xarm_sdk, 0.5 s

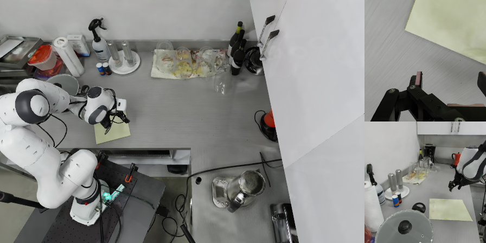R 442 51 97, 18 -13 -97, 49 87 -3, 76. Camera -43 -504 1328, 42 16 -89, 35 -93 0
arm.set_servo_cartesian([442.5, 51.4, 97.2, -178.5, 12.8, 151.0])
arm.set_gripper_position(733)

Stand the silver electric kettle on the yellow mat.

arm.set_servo_cartesian([445.2, -116.0, 161.2, -178.3, 11.6, 154.7])
arm.set_gripper_position(682)
